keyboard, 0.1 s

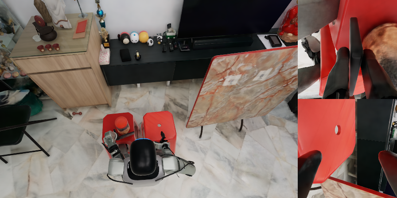R 100 1170 393, -13 51 85, -1 -86 51, 68. L -245 1201 395, 18 96 23, -37 -16 92, 12. Camera 1289, 0 84 54, 100 0 0

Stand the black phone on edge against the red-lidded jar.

R> d1 L> a1 w1 k1 x12
